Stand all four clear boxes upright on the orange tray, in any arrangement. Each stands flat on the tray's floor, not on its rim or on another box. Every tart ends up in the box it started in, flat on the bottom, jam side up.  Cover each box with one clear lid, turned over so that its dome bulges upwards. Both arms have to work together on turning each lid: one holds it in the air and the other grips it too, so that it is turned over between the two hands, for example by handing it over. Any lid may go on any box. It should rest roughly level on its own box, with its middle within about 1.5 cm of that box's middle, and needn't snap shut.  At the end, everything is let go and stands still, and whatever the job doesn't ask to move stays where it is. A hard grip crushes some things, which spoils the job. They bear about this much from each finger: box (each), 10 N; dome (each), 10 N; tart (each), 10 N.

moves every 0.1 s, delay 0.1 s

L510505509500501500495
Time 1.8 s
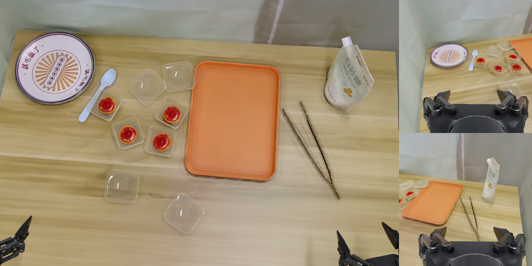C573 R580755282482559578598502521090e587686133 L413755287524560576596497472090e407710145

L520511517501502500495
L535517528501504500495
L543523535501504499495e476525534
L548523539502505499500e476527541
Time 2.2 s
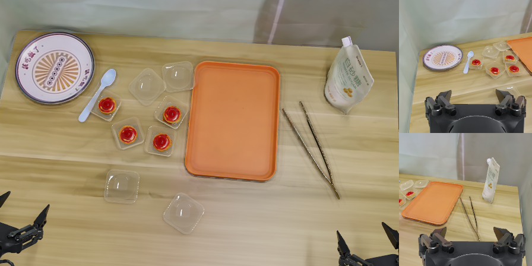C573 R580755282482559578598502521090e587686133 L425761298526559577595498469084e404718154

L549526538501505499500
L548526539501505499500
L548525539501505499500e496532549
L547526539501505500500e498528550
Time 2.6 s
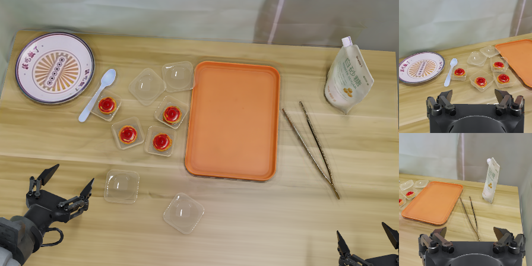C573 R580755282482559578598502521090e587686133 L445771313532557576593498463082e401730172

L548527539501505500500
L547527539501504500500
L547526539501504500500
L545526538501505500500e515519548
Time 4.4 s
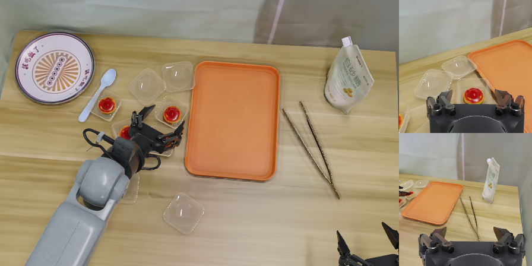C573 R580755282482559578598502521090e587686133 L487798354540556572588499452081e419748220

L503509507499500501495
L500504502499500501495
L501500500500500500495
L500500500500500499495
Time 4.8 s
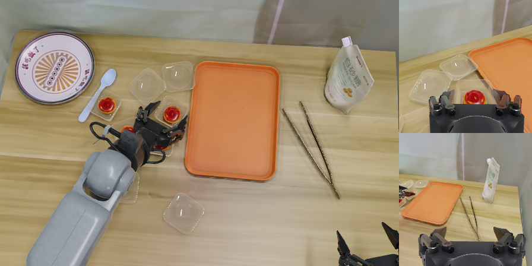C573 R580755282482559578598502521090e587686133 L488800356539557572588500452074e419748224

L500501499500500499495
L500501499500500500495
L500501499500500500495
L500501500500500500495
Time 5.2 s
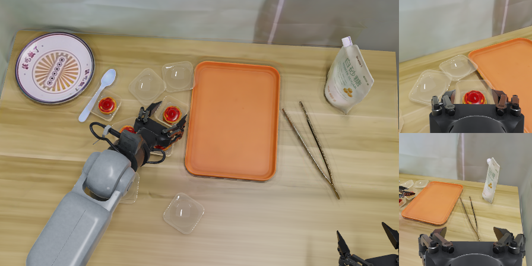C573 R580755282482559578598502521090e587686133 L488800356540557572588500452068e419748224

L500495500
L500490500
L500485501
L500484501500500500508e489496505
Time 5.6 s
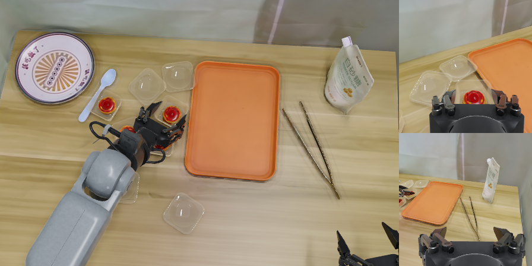C573 R580755282482559578598502521090e587686133 L488798356540557572588500452068e418748225

L500489501e490496505
L501493502
L502497501
L501498501
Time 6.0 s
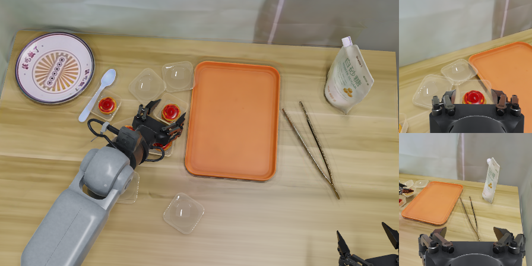C573 R580755282482559578598502521090e587686133 L488795356539558572588500452068e417747225

L501498501
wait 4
L514500503501492500500
L529500506501484500500
L549503504499479498500
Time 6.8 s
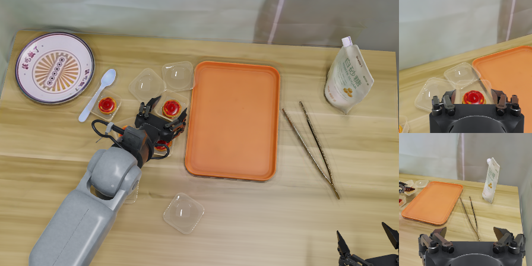C573 R580755282482559578598502521090e587686133 L493794358530556577593501463068e426748226

L552504507499475499500e569501515
L543508505499481499500e534495529
L530510503499489501500
L510515502499494502500
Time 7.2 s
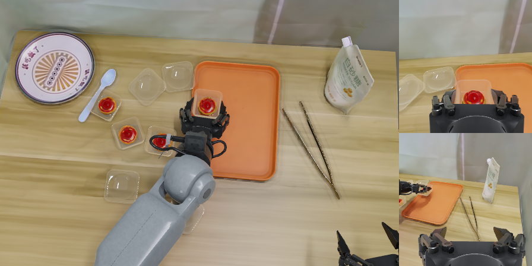C573 R580755282482559578598502521090e587686133 L509796360507557582600499492068e444749231

L507516500e492496517
L498513500499500501514e486496514
L497505501500501502513
L500501500500500500510
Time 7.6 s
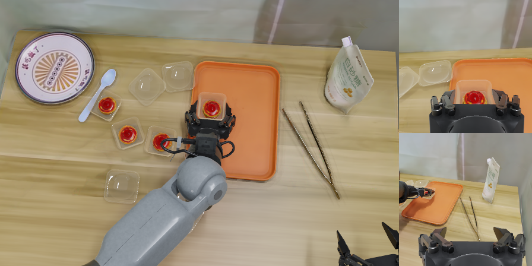C573 R580755282482559578598502521090e587686133 L511799361507557582600500492079e442747237

L500502499e496499504
L499502499e496499504
hold
hold
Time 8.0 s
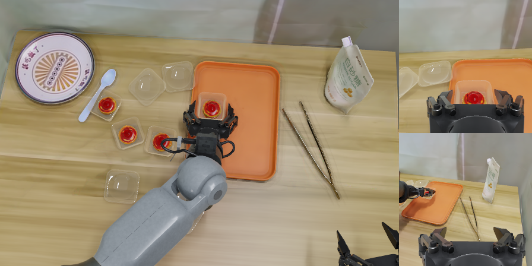C573 R580755282482559578598502521090e587686133 L511799361507557582600499492081e441747238

hold
hold
hold
hold
hold
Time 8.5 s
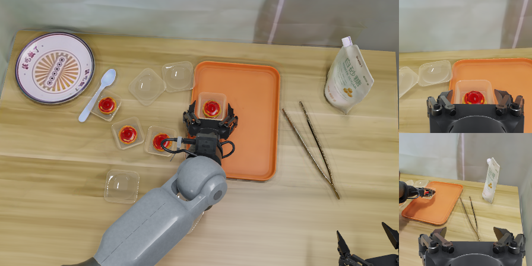C573 R580755282482559578598502521090e587686133 L511800360507557582600499492081e441747238

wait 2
L500490492
L499481484
L497465482500502499500e478501495
L492453485e471498501
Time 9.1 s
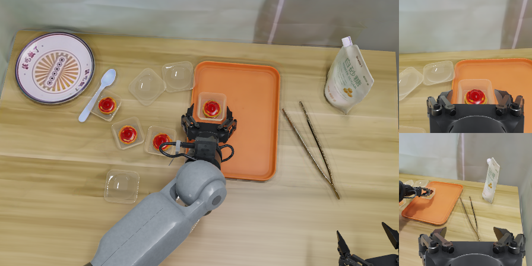C573 R580755282482559578598502521090e587686133 L509794355507559580600500492081e436747237

L477449506501505500500
L469455521500509499500
L455462532500507500500
L458465531500507500500e451475529
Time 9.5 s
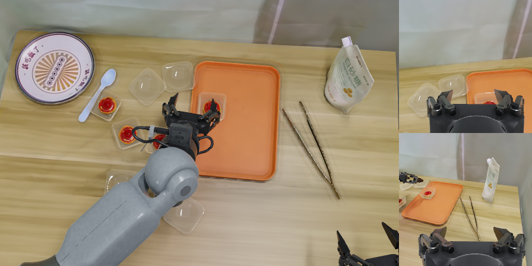C573 R580755282482559578598502521090e587686133 L496778360514560579598500483081e422743242

L470474523500506500500e457474528
L476480518501504502500
L494491506
L499496502e494495505
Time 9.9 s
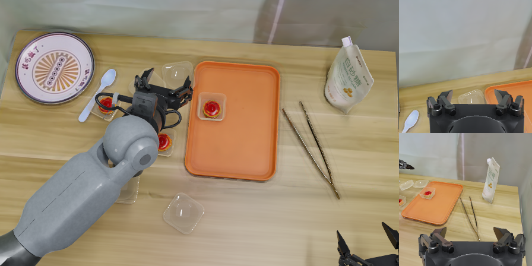C573 R580755282482559578598502521090e587686133 L486771368518561578597501477081e410737250

L502498499e496497503
L501498500
L501498500
L501498500
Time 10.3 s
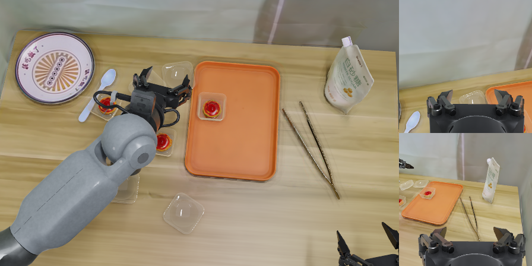C573 R580755282482559578598502521090e588685133 L487770368518561577597500477081e408736250

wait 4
R502500499e502498500
R508501498499500496500e508491502
R517503497497499492500e516481505
R522502497496497489500e525472510
R526501498495496487500e532463515
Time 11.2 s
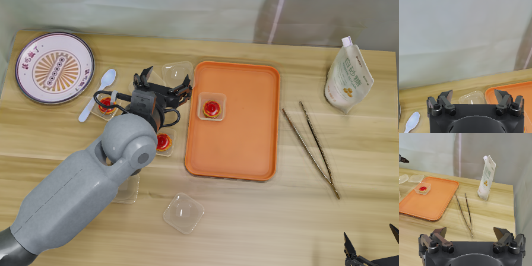C573 R586755281487563576597494522090e593678136 L487770368518561577597500477081e408736250

R527501500495495485500e537457522
R523499506496493484500e541453531
R516499512496491484500e543452541
R505499518497489485500e544455551
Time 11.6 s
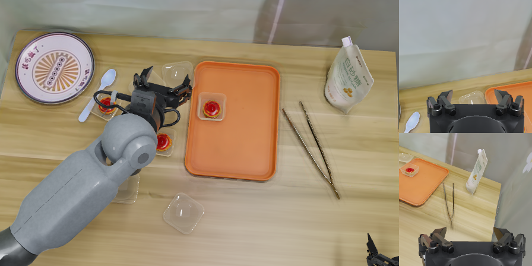C573 R597754283497569572592474529090e608663147 L487770368518561577597500477081e408736250

R490501525498487487500e543462561
R474506529499486490500e541471570
R458510532501485495500e537483576
R442515530502486499500e532497579
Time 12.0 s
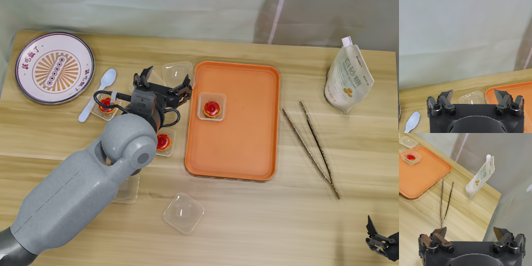C573 R591754295495569572581460543090e623652171 L487770368518561577597500477081e408736250

R431519525502488503500e526512579
R419521519502489508500e519526575
R415522512501492511500e512539568
R415521504501496514500e506551558
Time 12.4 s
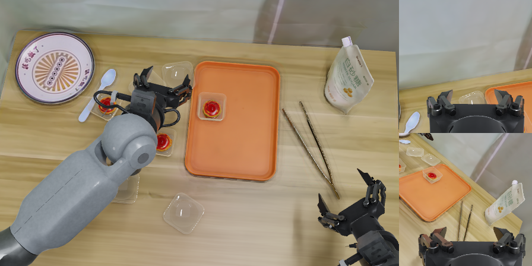C573 R564760306482564574578463551090e632659198 L487770368518561577597500477081e408736250

R418518499500500517500e499559545
R426516494499503518500e494563533
R436514491498506518500e489565520
R447515487496509517500e485563509
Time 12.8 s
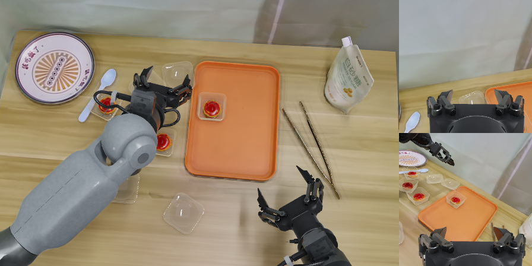C573 R537765306472558577587481546090e631681212 L487770368518561577597500477081e408736250

R458512488495511515500e483558500
R467511488495511514500e482551493
R476510489495510512500e483542489
R484510489495509509500e486533488
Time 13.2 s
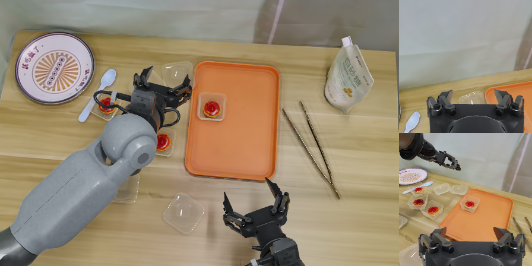C573 R524769303473557578595500533090e626700213 L487770368518561577597500477081e408736250

R490507492496508507500e488524490
R494505495498505504500e493514494
R497502498e497506497
hold
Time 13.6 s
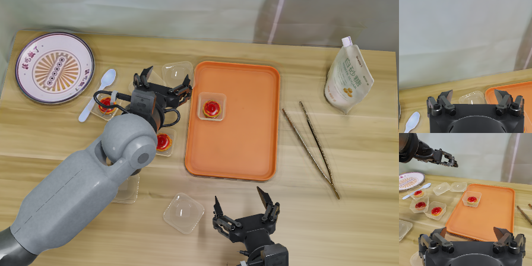C573 R522771301476557578597506525090e622708210 L487770368518561577597500477081e408736250

hold
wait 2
R499500502e500499500
R494499506501497501500e499501501
R487497512503494501500e498503502
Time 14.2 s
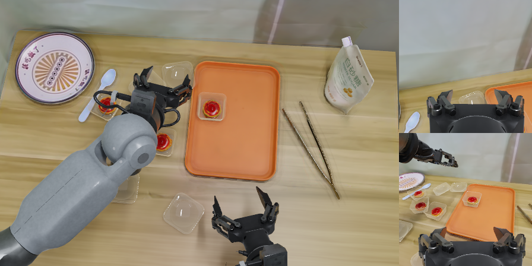C573 R520771301474557578596507527090e622709210 L487770368518561577597500477081e408736250

R484496518505493500500e496506504
R478495522507491501500e494510506
R474494525508488501500e493511506
R473495526507487499500e491512508
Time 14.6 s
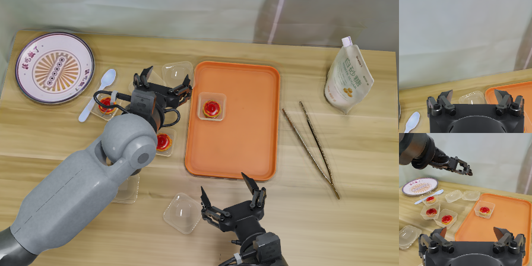C573 R511769309462550578591505542090e620712212 L487770368518561577597500477081e408736250

R473496527507486499500e489514510
R471497528507485499500e488515511
R474502527506485497500e487516512
R475503525505485496500e485516514
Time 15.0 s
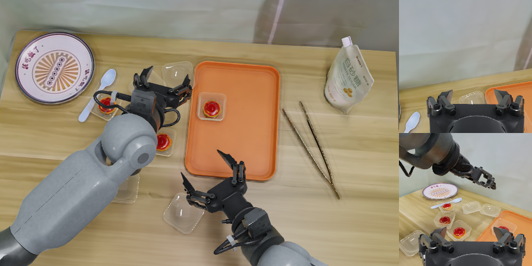C573 R499769319446544571579498561090e615717216 L487770368518561577597500477081e408736250

R478507523504485495500e485516515
R482510522503485495500e484515515
R486513520500486495500e484514516
R491515518498487494500e483513516
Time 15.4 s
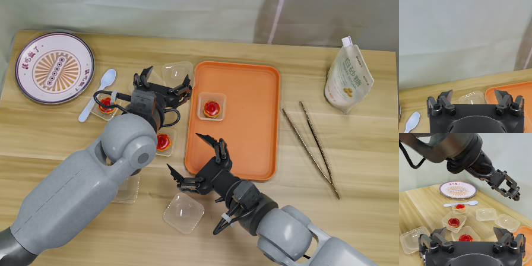C573 R491774325434548558562491578090e610723222 L487770368518561577597500477081e408736250

R493514517498488494500e483512516
R497515515497490495500e483511516
R499515512495491495500e484510516
R502514509494492495500e485508515
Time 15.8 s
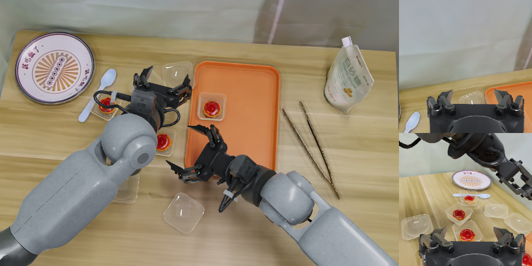C573 R489782329430557543547491588090e604727228 L487770368518561577597500477081e408736250

R502510508494493496500e486507514
R503509506494494497500e487506513
R503507505495495498500e489505511
R503505504495497498500e491504509
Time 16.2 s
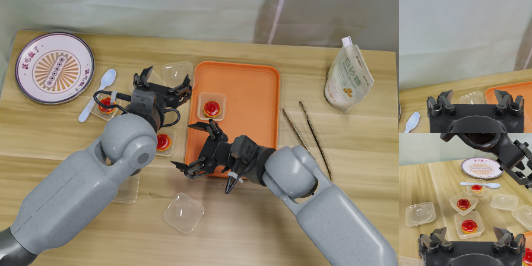C573 R491786330429563531537497593090e599730232 L487770368518561577597500477081e408736250

R502503503496498499500e493503507
R500500502e496501504
Re498500502
hold
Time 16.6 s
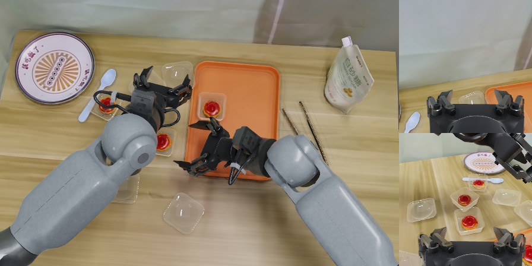C573 R491788331429565527536500593090e596731235 L487770368518561577597500477081e408736250

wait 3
R489508504499500498500
R478517508499500497500
R467524508
R466528509499499499500
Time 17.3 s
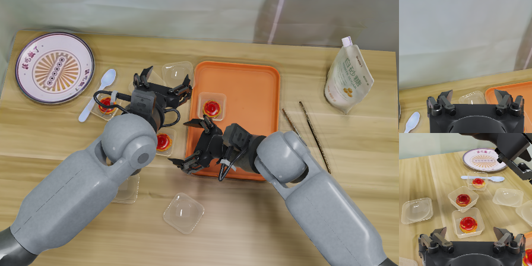C573 R485793334431567527536499593090e591733238 L487770368518561577597500477081e408736250

R473523506499499499495
R480514505500500500495
R490507503500500500495
R496503500499500500495e499498505
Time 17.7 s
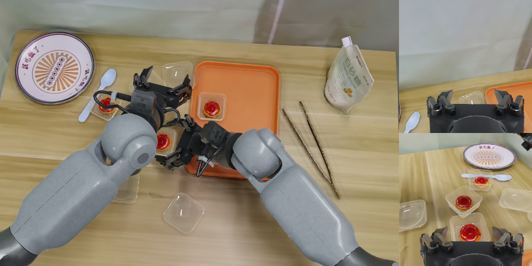C573 R477800336431568526536500593085e584735242 L487770368518561577597500477081e408736250

R499500500500500500495
R501501500500500500495
R502501499500500500495
R502501499500500500495
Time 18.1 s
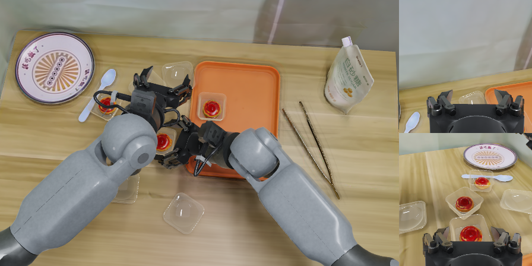C573 R476800336431568526536500593079e583735243 L487770368518561577597500477081e408736250

R501501499500500500495
R499500499500500500495
R499494499500500500495
R500489499500500500495
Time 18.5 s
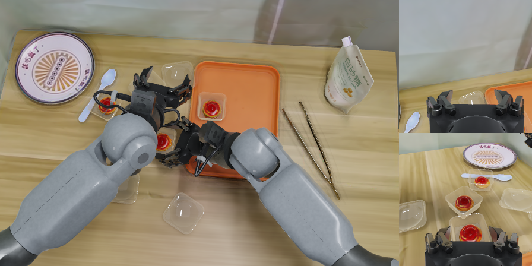C573 R477800336431568526536500593073e584735243 L487770368518561577597500477081e408736250

R500486501500500500495
R501486502500500500495
R501491502
R501496502
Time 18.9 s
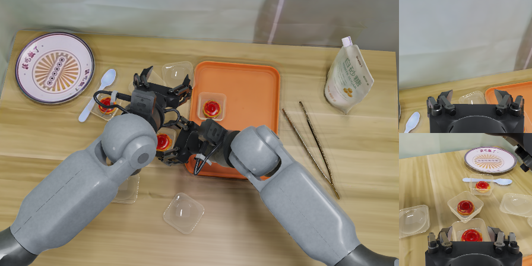C573 R477795336431568526535500594068e585734244 L487770368518561577597500477081e408736250

hold
hold
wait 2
R500499500500494502514
R499500499501488503514
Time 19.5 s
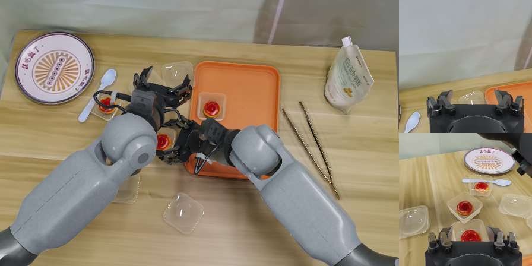C573 R475794335429566523531501595071e585733245 L487770368518561577597500477081e408736250

R503503502501488502510
R503503502501489502500
R502503503501494501500
R501503502
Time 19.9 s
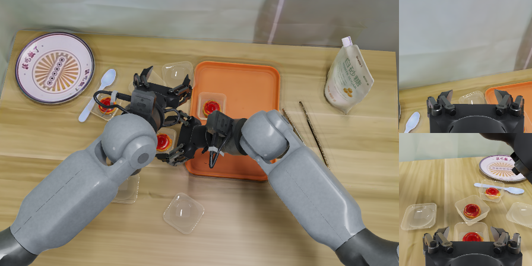C573 R477795336424564513518500598080e585730250 L487770368518561577597500477081e408736250

R498507499
R499513499
R499516499500500499495
R499515498500500499495
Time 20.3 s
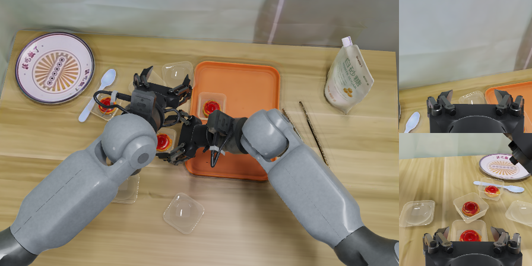C573 R477798336424564513517500598080e584731250 L487770368518561577597500477081e408736250

R498508498500500500495
R500505499500500500495
R500502499500500500495
R499502499500500500495
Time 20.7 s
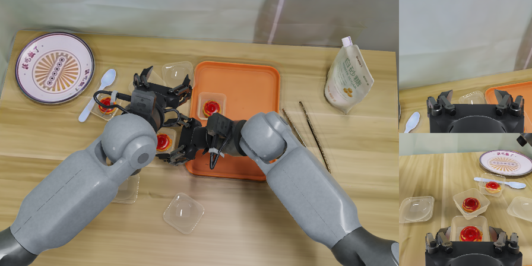C573 R476800336424564513517500598073e583731250 L487770368518561577597500477081e408736250

R499502499500500500495
R499501499500500500495
R500501500500499500495
hold
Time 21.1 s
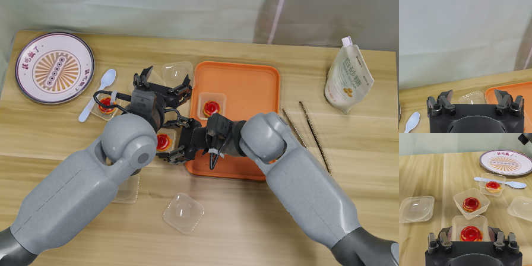C573 R476800335424564513517500599068e583731250 L487770368518561577597500477081e408736250

hold
hold
hold
R500495500
R500490500
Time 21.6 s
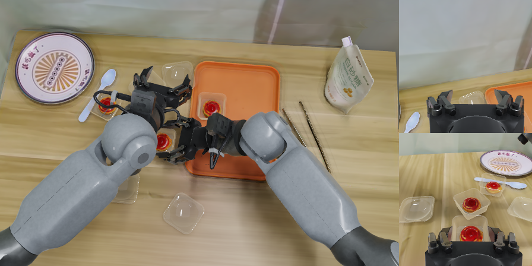C573 R476800336424564513517500599068e584731250 L487770368518561577597500477081e408736250

R500485500
R500484501
R500489502
R500494502
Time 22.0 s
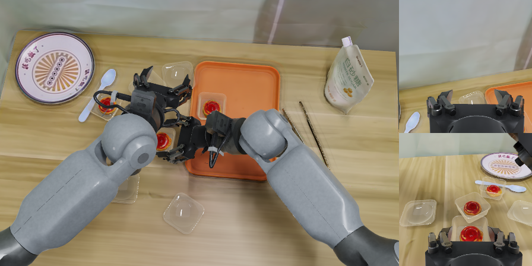C573 R476796335425564513516500599068e584730250 L487770368518561577597500477081e408736250

R501497501
R501497501
R500497501
R500498501
hold
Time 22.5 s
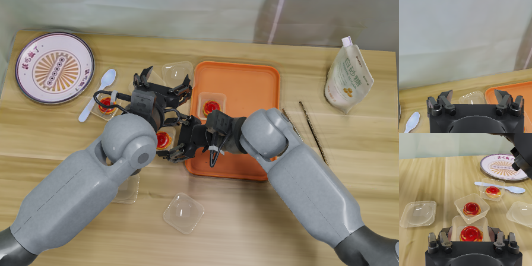C573 R476795335424564513517500599068e585729251 L487770368518561577597500477081e408736250

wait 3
Re508490507
Re513482513
R503502500
R502501500
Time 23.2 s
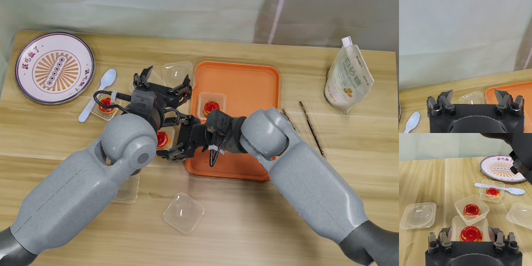C573 R476795336424564513517500599068e587727253 L487770368518561577597500477081e408736250

hold
hold
hold
hold
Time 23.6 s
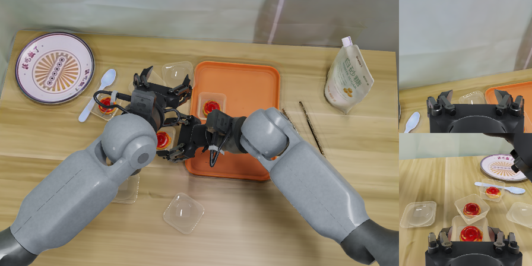C573 R476795335424564513517500599068e588726253 L487770368518561577597500477081e408736250

hold
hold
hold
hold
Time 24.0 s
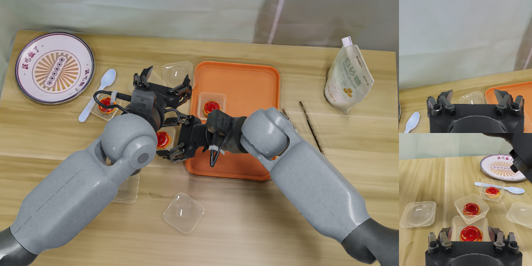C573 R476795335424564513517500599068e587727253 L487770368518561577597500477081e408736250

Re493511491
Re485521484
R497500499e485519485
R497500498
R502501500
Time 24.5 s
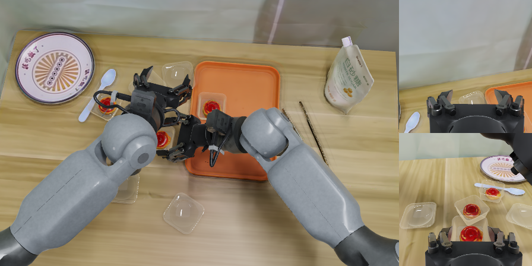C573 R475795335424563513516500599068e584730250 L487770368518561577597500477081e408736250

R503502501
R502502500
hold
hold
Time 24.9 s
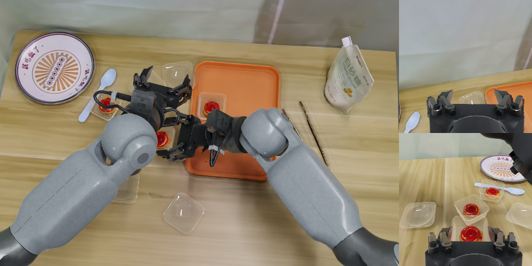C573 R476795335424564513517500599068e584731250 L487770368518561577597500477081e408736250

hold
hold
hold
R514500500500507500500
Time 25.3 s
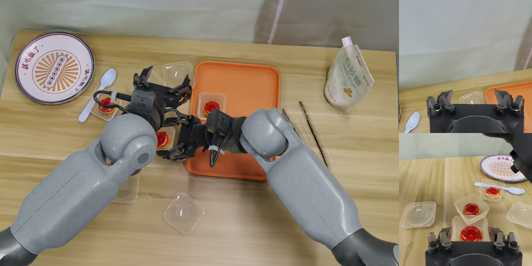C573 R476795335424564513517500599068e585732247 L487770368518561577597500477081e408736250

R526500499500514500500
R545501495499521500500
R556501493499526500500
R563503493500529500500
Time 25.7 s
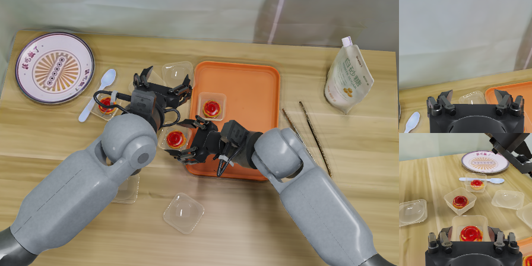C573 R491794336431564534545500589068e591735233 L487770368518561577597500477081e408736250

R563503493500530500500
R558503503499530500500
R553502515499530500500e493508465
R545499529500530501500e481513483
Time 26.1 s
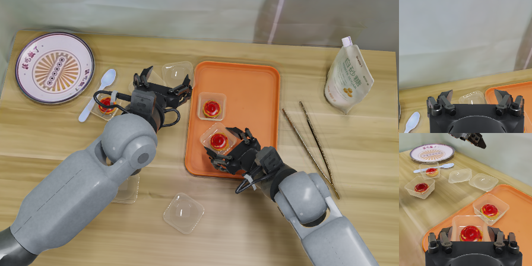C573 R517796339454565561579499561068e592739213 L487770368518561577597500477081e408736250

R540499537500530501500
R533499538500527502500
R527500535500524503500
R519503526500517502500e479508513
